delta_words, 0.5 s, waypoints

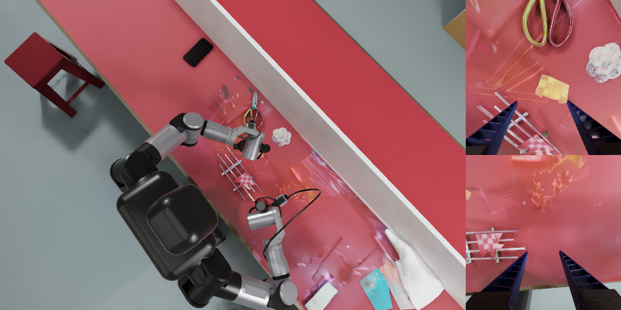R 158 1398 -52, 18 97 14, 59 0 -81, 65. L 84 1437 252, 2 98 18, 100 -1 -4, 102. Camera 1498, 0 99 15, 100 0 0

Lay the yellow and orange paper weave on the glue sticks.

R right 19 up 1 near 23 tipnear 1 cw 1 tipleft 1 close 1 L right 27 down 17 near 3 tipaway 2 cw 5 tipleft 1 open 1
